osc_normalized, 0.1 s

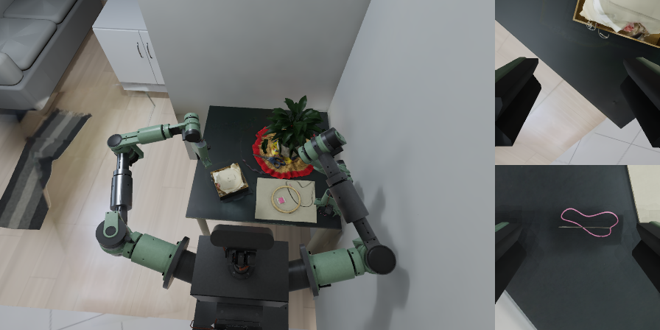R 347 -401 23, 0 0 -100, 39 92 0, 67. L 487 237 202, 1 0 -100, -73 -68 0, 53. Camera -193 -21 1360, 51 3 -86, 7 -100 1

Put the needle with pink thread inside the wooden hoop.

[0.006, -0.007, -0.016, -0.004, 0.001, 0.002, -0.65, 0.000, 0.000, 0.000, 0.000, 0.000, 0.000, -0.44]
